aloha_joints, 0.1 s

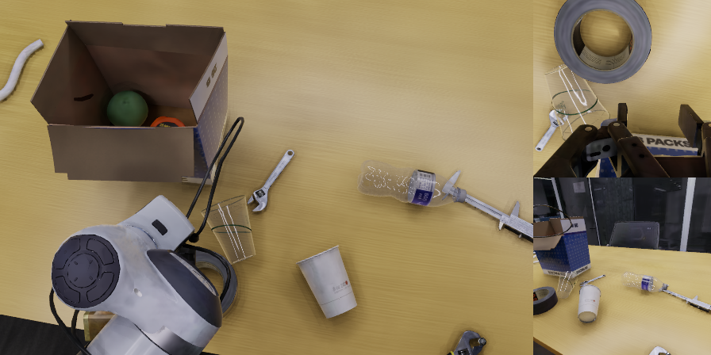R joints 22 -4 31 -134 -13 140 50, 346 418 157, 22 5 -97, -22 98 0, 53. Camera 219 216 989, 33 7 -94, 21 -98 0
[0.377, -0.067, 0.547, -2.341, -0.226, 2.452, 0.868, 0.60]

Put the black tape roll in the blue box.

[0.372, -0.066, 0.553, -2.407, -0.298, 2.539, 0.947, 0.59]
